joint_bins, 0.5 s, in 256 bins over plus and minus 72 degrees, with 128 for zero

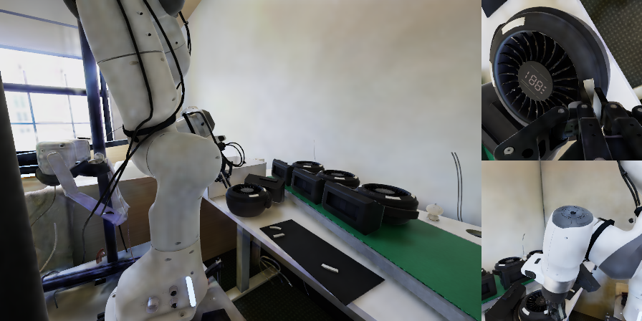R joints 20 -19 39 -158 -25 141 19, 268 282 118, 39 -23 -89, -77 44 -45, 11. Camera -75 -438 381, 48 85 -20, 87 -49 1

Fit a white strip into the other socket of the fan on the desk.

126 130 129 127 125 130 130 1
